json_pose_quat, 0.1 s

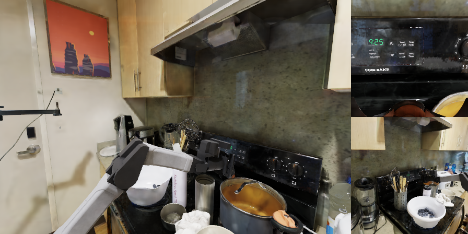R 654 -188 175, 96 -17 -23, -18 -98 -1, 51. Camera 11 -435 517, 73 67 -12, 67 -74 0
{"arm": {"position": [0.654, -0.188, 0.175], "rotation": [0.051, 0.780, -0.073, 0.619], "gripper": 0.051}}

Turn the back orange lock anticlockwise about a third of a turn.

{"arm": {"position": [0.649, -0.172, 0.173], "rotation": [-0.055, 0.785, 0.062, 0.614], "gripper": 0.049}}
